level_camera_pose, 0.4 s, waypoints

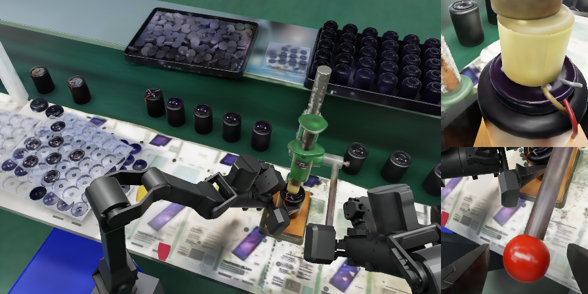R 204 638 300, -33 79 52, 93 35 7, 56. L 175 791 494, 87 43 24, 26 1 -96, 60. Camera 891, 0 77 64, 100 0 0
R551660325467579552593535507056 L544698374587543524526501404060

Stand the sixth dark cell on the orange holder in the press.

R551660325467579552594535507054 L544698374587543524527501404048
